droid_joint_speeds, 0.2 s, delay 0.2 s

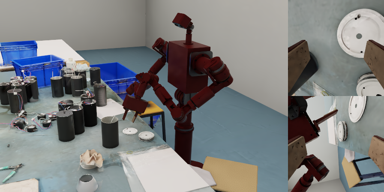R joints 127 -73 -136 -89 84 40 43, 367 23 100, 28 93 -25, -7 -24 -97, 69. L joints 38 99 -35 -90 -18 112 26, 474 156 89, 43 0 -91, -90 -7 -42, 60. Camera 948 1740 843, -32 -88 -34, -94 34 0

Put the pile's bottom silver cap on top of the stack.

[0.00, 0.00, 0.00, 0.00, 0.00, 0.00, 0.00, 0.06, -0.15, 0.06, -0.08, 0.26, -0.22, 0.02, 0.02, 0.20]
